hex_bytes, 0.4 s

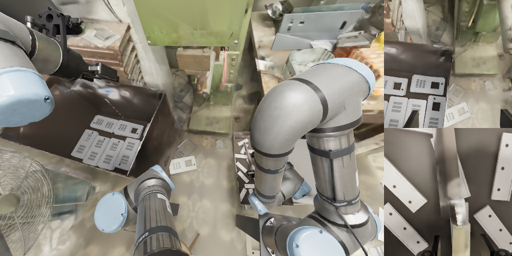R 281 922 148, 0 99 -10, 100 1 4, 48. L -308 330 361, 8 87 48, 99 0 -15, 88. Camera 760, -8 88 46, 100 9 0

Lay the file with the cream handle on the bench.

7F68007DE800800800FFF800800800800800800000
